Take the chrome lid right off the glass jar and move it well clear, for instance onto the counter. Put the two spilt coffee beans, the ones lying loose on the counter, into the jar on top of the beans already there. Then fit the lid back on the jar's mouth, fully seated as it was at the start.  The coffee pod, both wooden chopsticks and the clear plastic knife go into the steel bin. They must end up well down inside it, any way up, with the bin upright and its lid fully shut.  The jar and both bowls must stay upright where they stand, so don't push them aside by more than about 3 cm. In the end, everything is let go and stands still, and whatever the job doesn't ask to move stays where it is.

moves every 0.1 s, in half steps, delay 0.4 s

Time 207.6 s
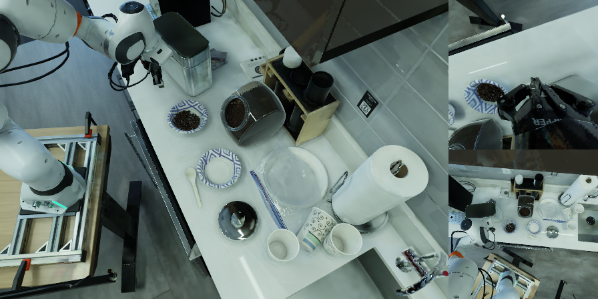C563 R439737440505600500482501598006e376604364

R502504501
R509496484504498495494
R516486467506494492495
R525476452509492487494
R529466440512488484494
R532458432513486482494
R533454430512484484495
R536454434512484484494
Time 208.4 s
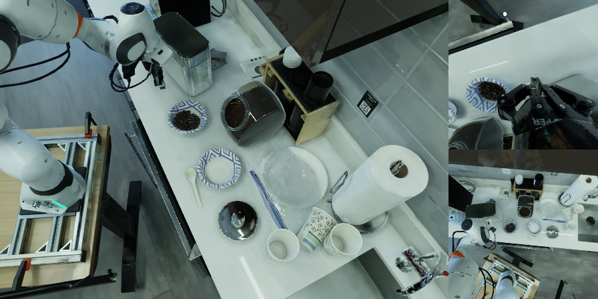C563 R442737438508600500482502598006e376603362

R538454438512486487494
R542456442511486485494
R544458443509486487494
R547458445509486487494
R546460447509486487494
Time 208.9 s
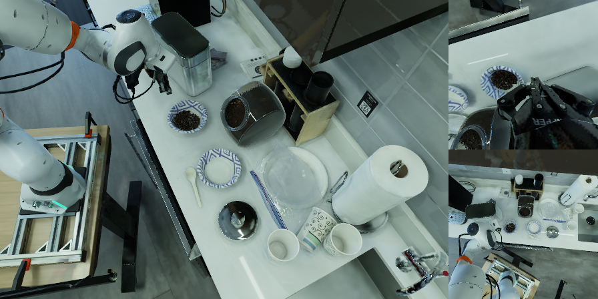C563 R451730426517598504477500597006e373601354

R548460448509486487494
R549460449508486486494
R550460452508486486494
R550460452508488486494
R551460453507488488494
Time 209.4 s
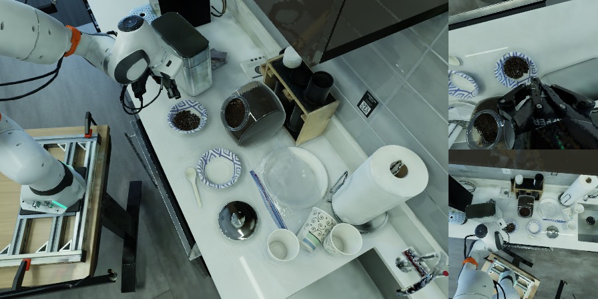C563 R460725417522597508472499596006e371600348

R554458453507488488495
R557458455507488488494
R559456459508488486495
R561458460508488486494
R562458463507488488494
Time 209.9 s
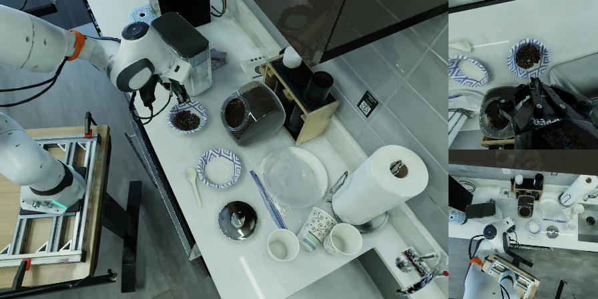C563 R470719408527596510468499595006e370599344

R562460463508490489494
R566460464508490489494
R568462465507490488494
R570466465507490488495
R574470467507490488494
